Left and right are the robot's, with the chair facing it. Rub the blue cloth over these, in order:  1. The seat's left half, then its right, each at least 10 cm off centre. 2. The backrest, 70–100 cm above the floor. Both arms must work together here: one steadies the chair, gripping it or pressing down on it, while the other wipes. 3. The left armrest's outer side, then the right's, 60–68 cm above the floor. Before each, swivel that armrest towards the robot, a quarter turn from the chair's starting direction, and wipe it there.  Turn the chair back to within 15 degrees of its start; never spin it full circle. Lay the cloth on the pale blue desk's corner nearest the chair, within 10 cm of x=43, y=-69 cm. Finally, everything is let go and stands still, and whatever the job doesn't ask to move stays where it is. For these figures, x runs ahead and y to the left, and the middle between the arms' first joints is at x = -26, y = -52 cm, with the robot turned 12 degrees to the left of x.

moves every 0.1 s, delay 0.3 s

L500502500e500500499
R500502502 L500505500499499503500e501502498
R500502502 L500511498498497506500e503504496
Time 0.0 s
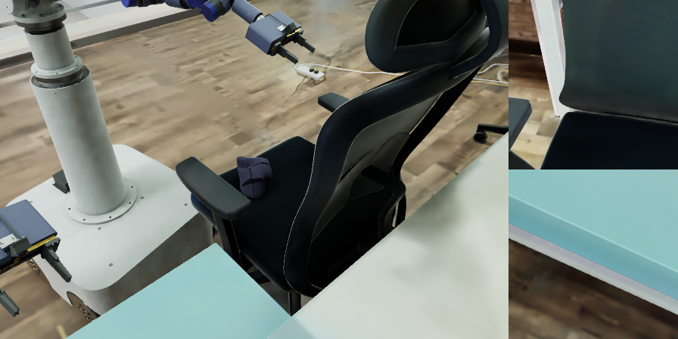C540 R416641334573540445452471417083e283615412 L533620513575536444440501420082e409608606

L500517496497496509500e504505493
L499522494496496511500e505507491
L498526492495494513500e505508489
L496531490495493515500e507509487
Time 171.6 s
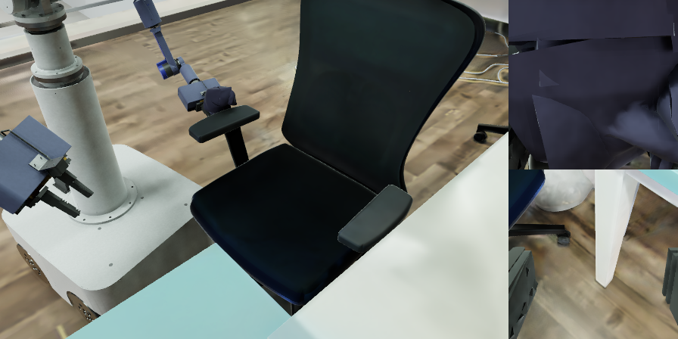C540 R424626369571570490486499401041e313552316 L465690544551529419415500447034e389592608

L503500498
L502500499
hold
hold
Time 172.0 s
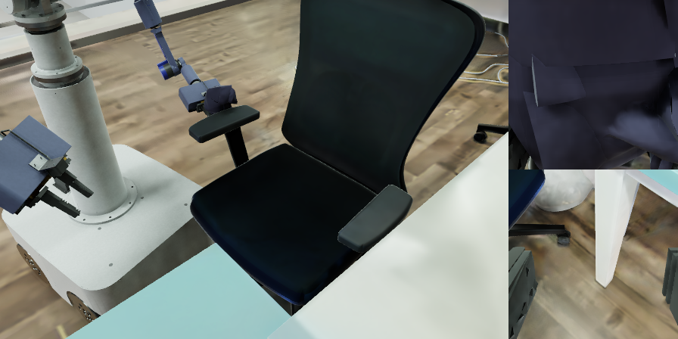C540 R424626369571570490486499401041e313552316 L466691543551529419415500447034e389592607

hold
hold
hold
hold
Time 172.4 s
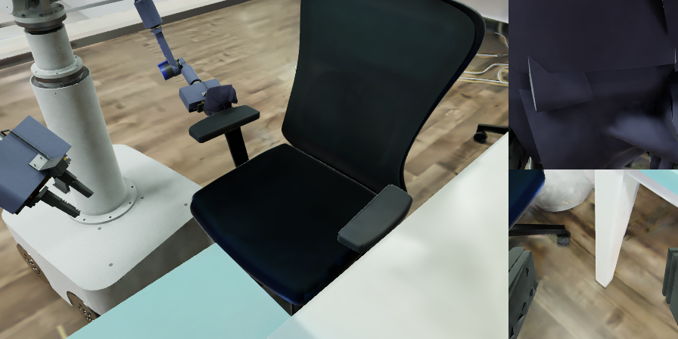C540 R424626369571570490486499401041e313552316 L466691542551529419415500447034e389592607

L500500498
L500499497
L500499497
L500500497
L501500497
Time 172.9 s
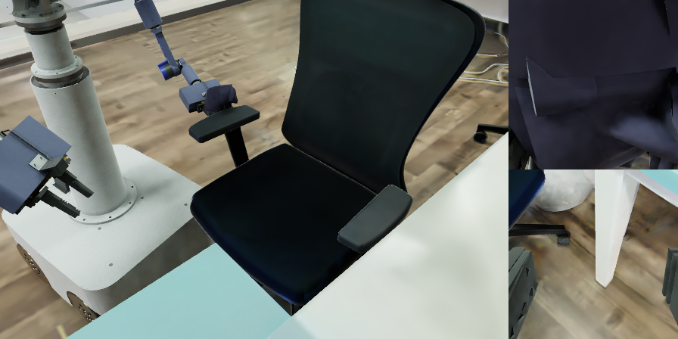C540 R424626369571570490486499401041e313552316 L466690542551529419415500447034e389592607

L500500498
L499500498
L499500497
L499500497
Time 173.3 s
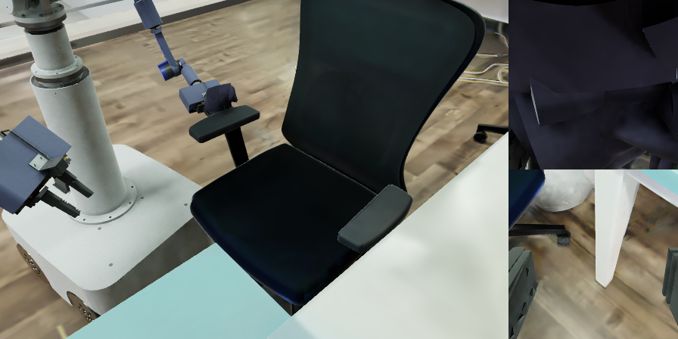C540 R424626369571570490486499401041e313552316 L466690541550529419415500447034e389593607

L498500497
L498500497
L499500497
L498500497
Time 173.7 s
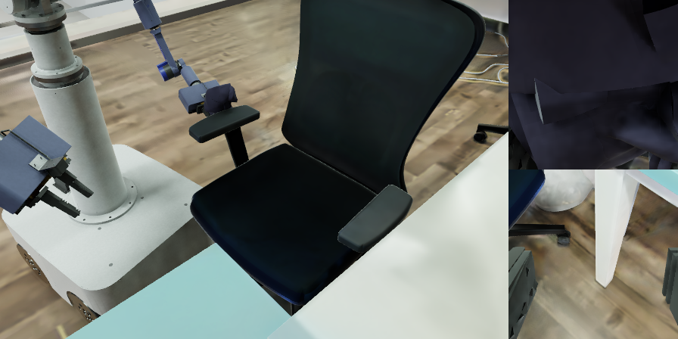C540 R424626369571570490486499401041e313552316 L466690539551529419415500447034e388593606

L497500498
L497500498
L498500498
L498500498
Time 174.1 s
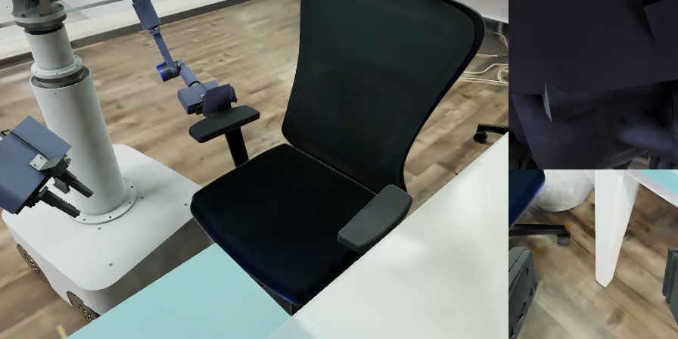C540 R424626369571570490486499401041e313552316 L465690538551529419415500447034e388592605

L497500497
L497500497
L497501498
L497501498
